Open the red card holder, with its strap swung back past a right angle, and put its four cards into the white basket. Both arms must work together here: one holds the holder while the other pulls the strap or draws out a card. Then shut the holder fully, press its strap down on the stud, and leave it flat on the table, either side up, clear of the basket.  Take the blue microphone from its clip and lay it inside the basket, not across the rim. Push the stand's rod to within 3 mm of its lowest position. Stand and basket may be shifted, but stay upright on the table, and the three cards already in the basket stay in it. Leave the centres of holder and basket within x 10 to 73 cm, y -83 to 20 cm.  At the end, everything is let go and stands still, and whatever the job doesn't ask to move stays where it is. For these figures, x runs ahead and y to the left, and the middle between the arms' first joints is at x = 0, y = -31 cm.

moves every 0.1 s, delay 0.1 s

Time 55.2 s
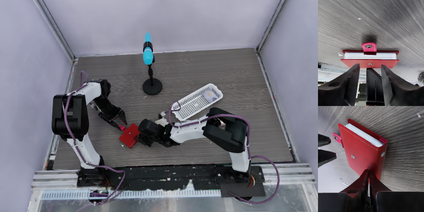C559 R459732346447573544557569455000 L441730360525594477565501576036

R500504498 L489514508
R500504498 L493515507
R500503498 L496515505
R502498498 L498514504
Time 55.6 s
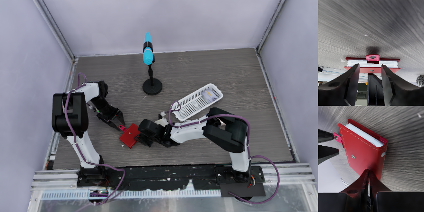C559 R459732346447572544557569456000 L439734360526594477564502577036

R504493498 L498512505
R506487499498499499514 L498509506
R509481499497499497507 L498506506
R511477501493499493514 L498504505
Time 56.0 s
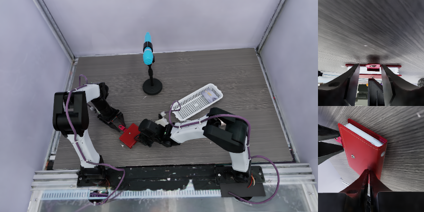C559 R460731346448573544558568455010 L439736360526594477564501577036

R511477503490500489505 L498503504
R505470507489500489520 L498503504502500501494
R504468507488501489514 L498503503502500501494
R508474504486501487524 L498503503501500501485
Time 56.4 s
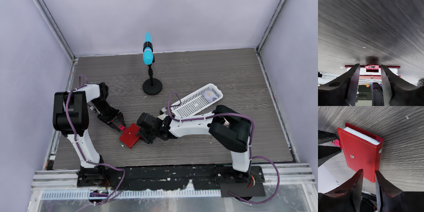C559 R463725348458583537565556449027 L438736361526594478564500577031

R512482502484501484514 L499502502501500501489
R514491502483501482523 L499501501500500501481
R516497501483501480513 L499500500500500501488
R515500501485501482517 L499500500500500501481
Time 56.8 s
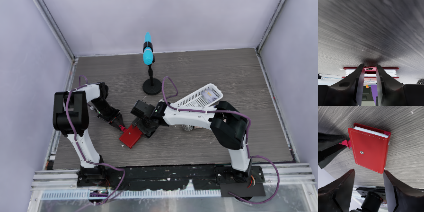C559 R464720351471592526571539441053 L438737361526594479564500577020

R514501500487500484509 L499500500500500501481
R512501501488500486514 L499500500500500501481
R510501502489500487509
R508500504490500488514 L501500499
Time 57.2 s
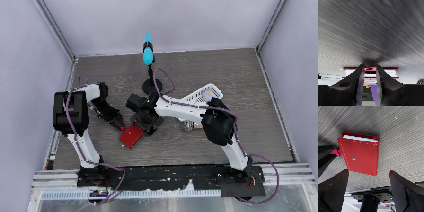C559 R466721352486598516575522437068 L438737361526594479564500577020

R508500504490500489509 L503500499
R508499504490500489513 L506500497
R508499504490500489508 L509500496500501500490
R508499503491500489512 L512500494
